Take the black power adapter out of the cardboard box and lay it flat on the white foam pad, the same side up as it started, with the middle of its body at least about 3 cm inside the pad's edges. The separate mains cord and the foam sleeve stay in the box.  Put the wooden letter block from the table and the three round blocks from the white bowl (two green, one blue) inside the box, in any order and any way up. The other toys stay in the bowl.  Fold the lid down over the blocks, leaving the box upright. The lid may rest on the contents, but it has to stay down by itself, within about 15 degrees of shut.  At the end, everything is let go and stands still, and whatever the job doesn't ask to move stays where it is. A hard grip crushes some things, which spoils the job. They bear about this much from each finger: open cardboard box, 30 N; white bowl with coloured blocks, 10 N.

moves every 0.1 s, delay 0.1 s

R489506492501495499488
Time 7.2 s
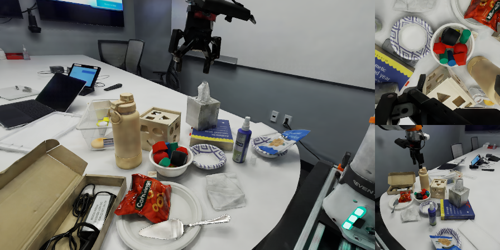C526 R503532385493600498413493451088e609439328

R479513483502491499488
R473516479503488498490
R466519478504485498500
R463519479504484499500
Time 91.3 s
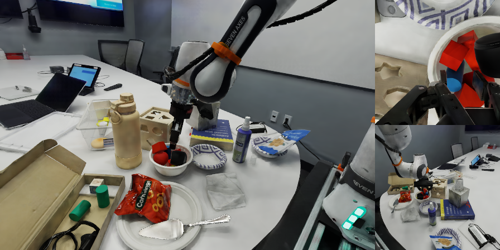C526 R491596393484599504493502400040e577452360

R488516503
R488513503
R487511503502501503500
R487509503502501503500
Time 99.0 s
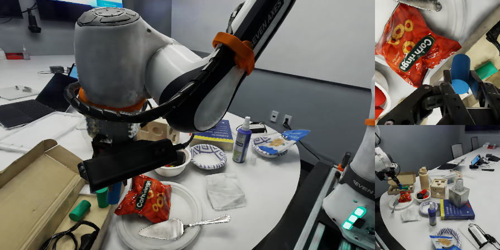C526 R461586330486596523418502443029e564455340

R475506502504506502490
R479504502504505502490
R481502502504505502490
R483502502504504502490
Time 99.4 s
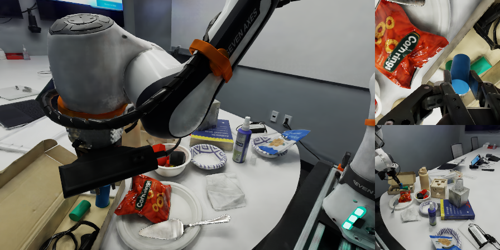C526 R454588330487596524415501447029e559459341

R484501503504504502490
R485501503504504503490
R486501503504504503490
R488501503504503502490
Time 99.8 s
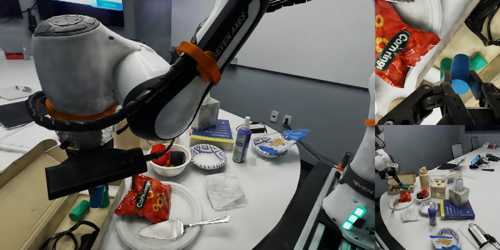C526 R451589330487596524413501450029e556462340

R491500503504502502490
R493500503504502502490
R495499503504501502490
R496499503504501502490
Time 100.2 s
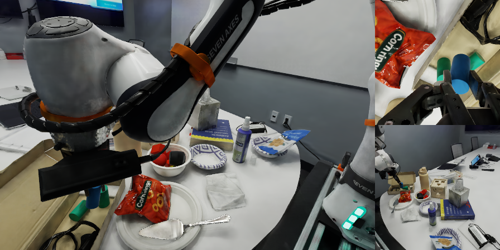C526 R449590329487596524413501451029e555463340

R497498504504501502490
R497498504504501502490
R498498503504501502490
R499498502
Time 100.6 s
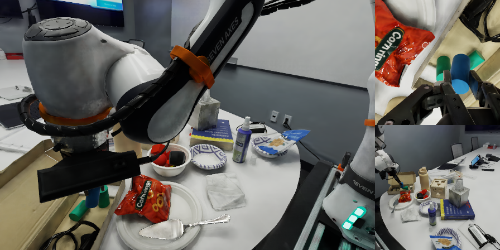C526 R448590330486596526413501451029e555463340

R500499501
hold
hold
hold
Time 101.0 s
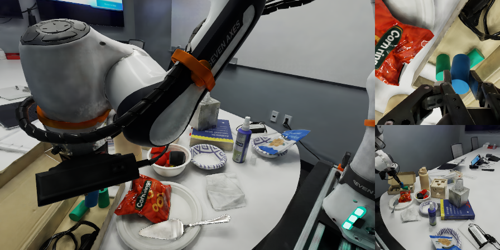C526 R448590330486595528412501452029e554463339

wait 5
R502504501502500494490
R503508502505500488490
R502513500506499484490
R499518496506498482490
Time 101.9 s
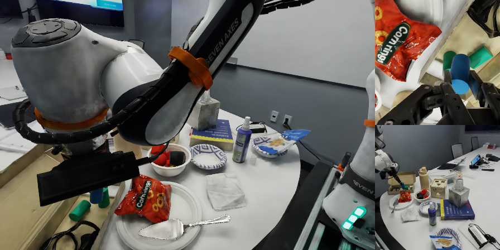C526 R450589333491594534412508454029e553464338

R498526493502498485490
R497529493499499489490
R497526495498499493490
R499523497497499495490
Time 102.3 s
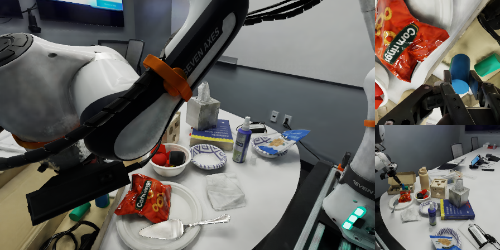C526 R451594332502592540414522454029e548469336

R500519497497499496490
R500516496497498497490
R500514496497498497490
R500514495497498498490
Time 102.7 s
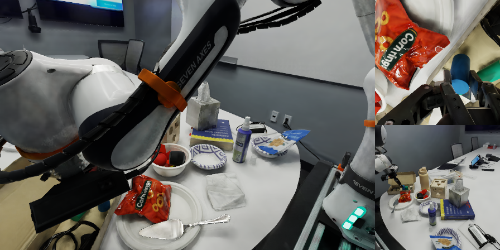C526 R452597333504592539414523455029e546472336

R499515495497498498490
R499514495497498498490
R498513496497498499490
R497512496497498499490
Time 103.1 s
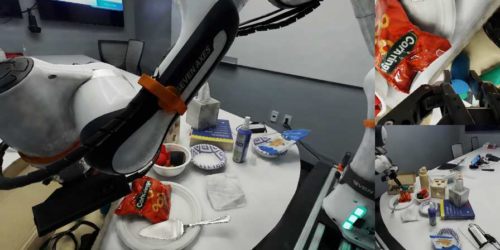C526 R452599332505592539414524455029e546473336

R497510496497498499490
R496510495497498499490
R496509495497498499490
R496509495497498499490
R496508496497498500490
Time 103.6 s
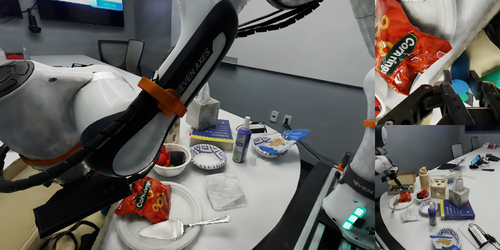C526 R453600332506592539414525454029e546473336

R497506496
R498504497
R499501498
hold
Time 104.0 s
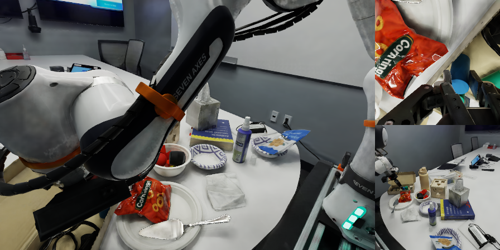C526 R452602332505592538415524453029e545474336

hold
hold
hold
R501500500500501500514
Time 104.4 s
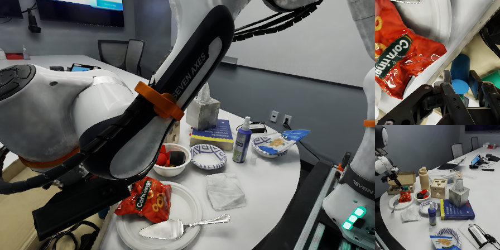C526 R451602332505593537415524453029e545474336

R501500500500501500512
R501500500500500500512
R501500500500500500506
hold
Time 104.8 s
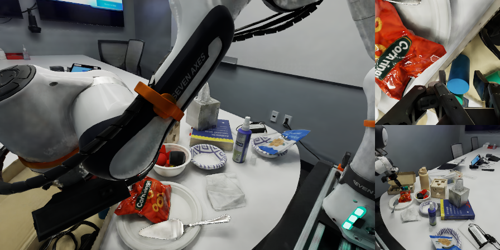C526 R452602331505593537415523453042e545474336

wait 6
R500488498
R500478496
R497466493500501500521
R496458491500501500521
R490455493498505501518
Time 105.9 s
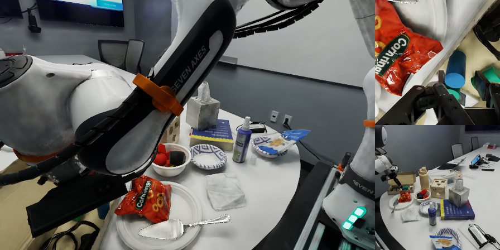C526 R450598330504593536414521453048e546473336

R484455495495509502509
R477458498493512503500
R473461500491513504500
R471464502491514504500
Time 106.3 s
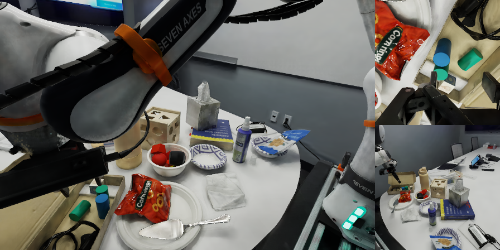C526 R443586328501595531410514459062e548470335

R470466502490514504500
R468468500490515504500
R466470499489516504500
R462478498488517505500
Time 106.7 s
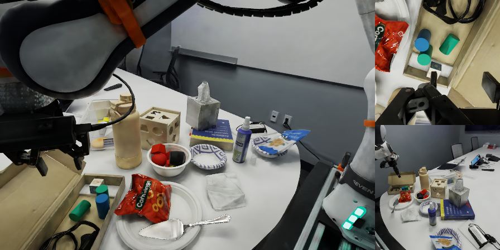C526 R433574329498598521405504470062e547471337

R459484498488518505500
R470493498491514502500
R471501498492513502500
R472505498492512501500
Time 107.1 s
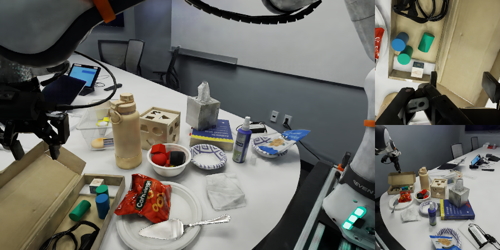C526 R423568329493599512402495482062e544475338

R472505498492512501500
R478505498493510501500
R481505498494509500500
R484504497495508500500
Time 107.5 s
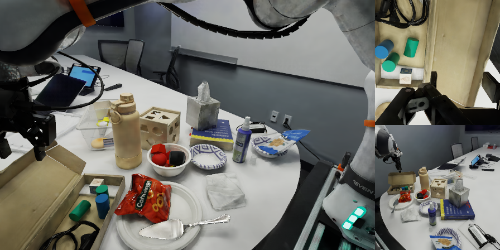C526 R415569329490599507401491491062e540482338

R486503497496507500500
R488503497496507499500
R490503497496507499500
R490503498496506499500
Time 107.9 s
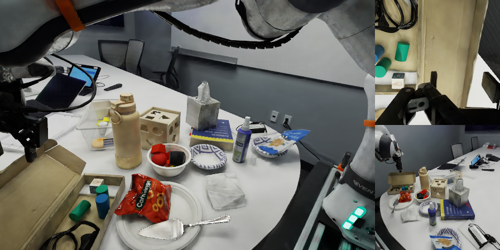C526 R411569328488599504401488495062e538487338

R491503498497506499500
R493503498497506499500
R496503498498505498500
R499503499498504498500
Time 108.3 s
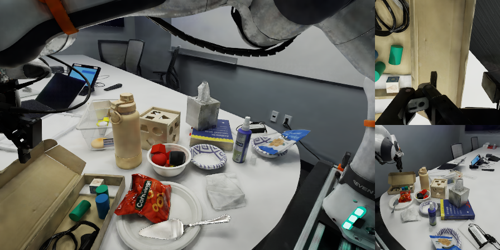C526 R408570328487599502401487498062e537490338

R501502499498504497500
R502502499498504497500
R503501499499504497500
R503501499499503498500
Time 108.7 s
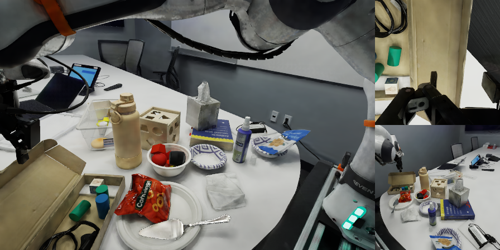C526 R407570328487599502401487499062e536492338

R502501499499503498500
hold
hold
hold
